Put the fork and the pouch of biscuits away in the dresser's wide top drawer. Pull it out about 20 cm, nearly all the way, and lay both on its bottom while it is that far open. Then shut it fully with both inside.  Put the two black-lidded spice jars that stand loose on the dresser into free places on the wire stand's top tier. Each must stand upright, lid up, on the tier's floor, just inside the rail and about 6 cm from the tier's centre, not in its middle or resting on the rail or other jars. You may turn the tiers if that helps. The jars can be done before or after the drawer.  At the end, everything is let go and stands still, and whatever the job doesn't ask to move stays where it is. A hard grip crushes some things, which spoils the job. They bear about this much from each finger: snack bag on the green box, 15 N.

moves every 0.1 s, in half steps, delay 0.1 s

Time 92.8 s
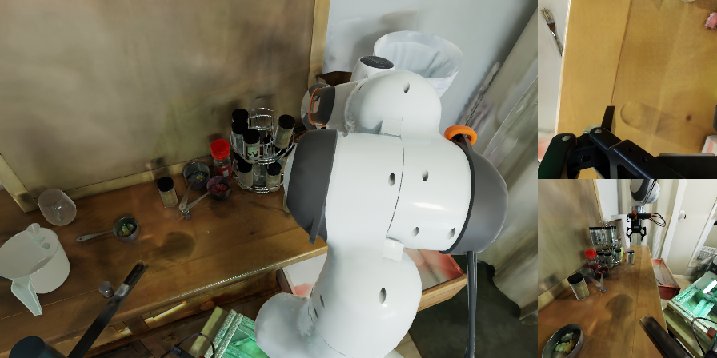C552 R555697414497600498447500585087e535580310

R457476572496506502500
R457476575496506502500
R452472583496506502500
R459478568495504504500
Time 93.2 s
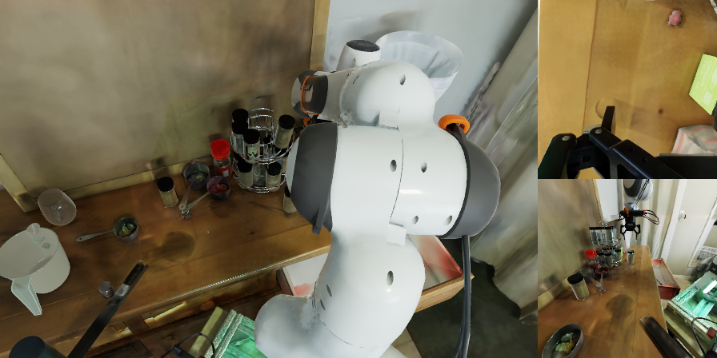C552 R550694422498600499450500586087e536581314

R457480572495504504500
R456482576496504502500
R451480585496506502500
R458484570496504502500
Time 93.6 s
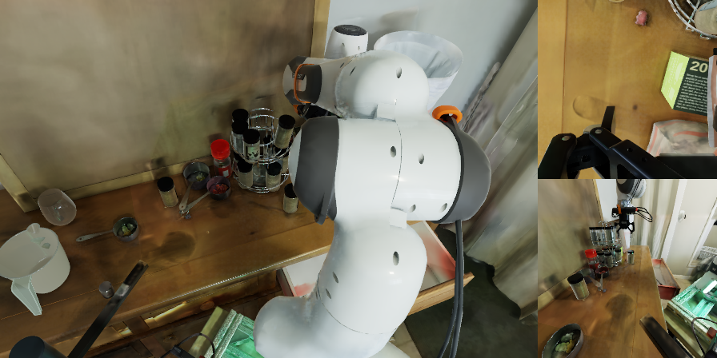C552 R544690433498600500452499588087e537584321

R460490567495504504500
R466494561495504504500
R468498558493502503500
R469498551493502503500
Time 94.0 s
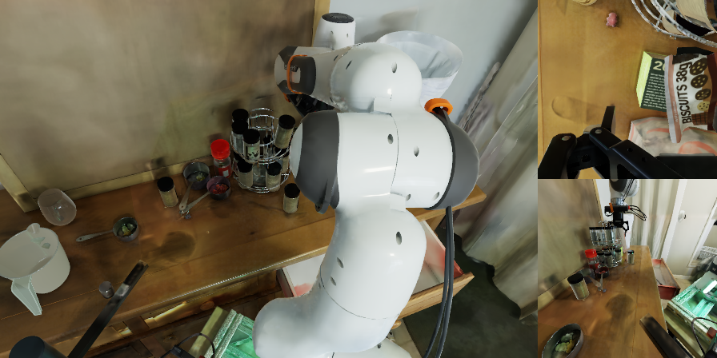C552 R539689440499600501454499589087e537586326

R471500543495502504500
R479500531495502504500
R484506523495500504500
R488510516493500503500
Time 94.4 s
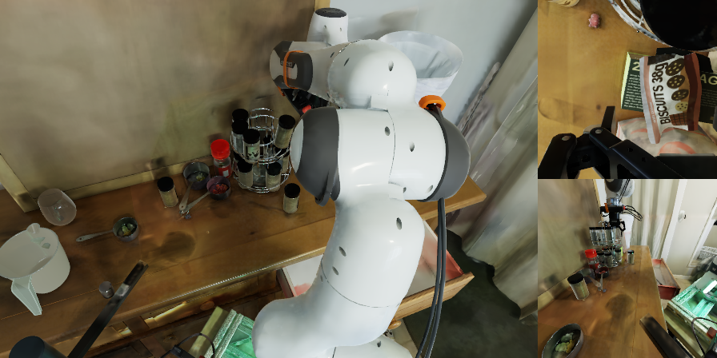C552 R536689445499600501455499589087e538588330

R489514514493500503500
R487516513495500504500
R487518513
R487516513
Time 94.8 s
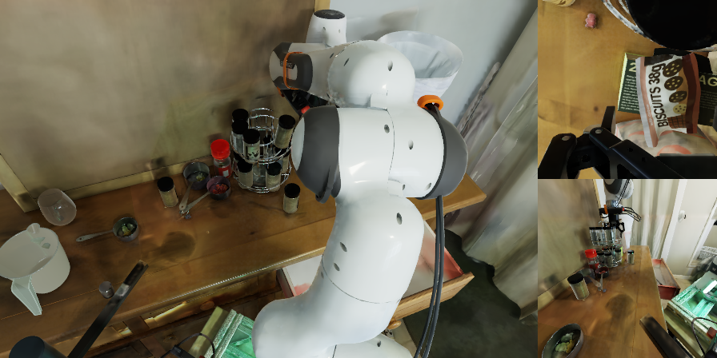C552 R536691446498600500455499589087e538590332

R489510514
R489504514
R489500514
R489500514
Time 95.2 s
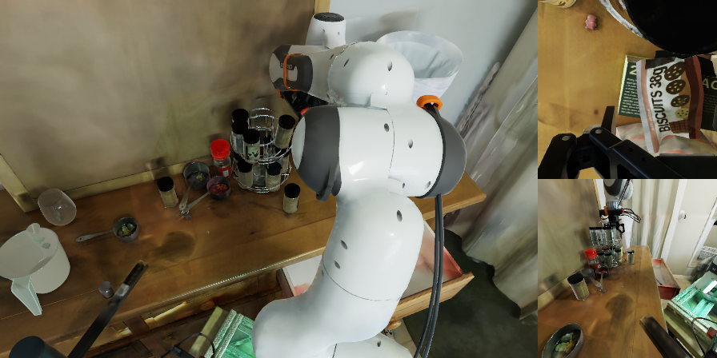C552 R536693446498600499455500589087e538590333

R491500511
R493502508
R496502502
hold
